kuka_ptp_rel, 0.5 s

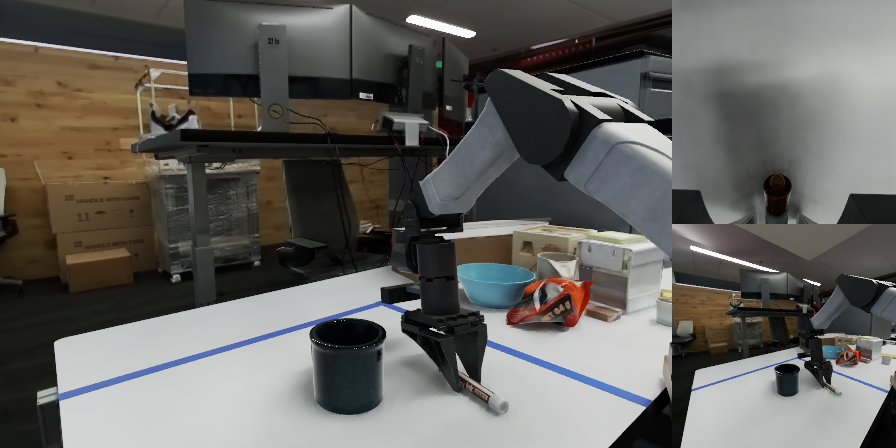R joints -17 145 109 -63 0 -5, 372 -114 13, -15 4 -99, -21 -98 -1, 34. Camera 54 342 311, 80 -59 -14, -60 -80 -2

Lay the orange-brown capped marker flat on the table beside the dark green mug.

PTP_REL {A1 0.05, A2 -2.90, A3 4.51, A4 -7.15, A5 0.00, A6 0.04}
GRIP(62.0)
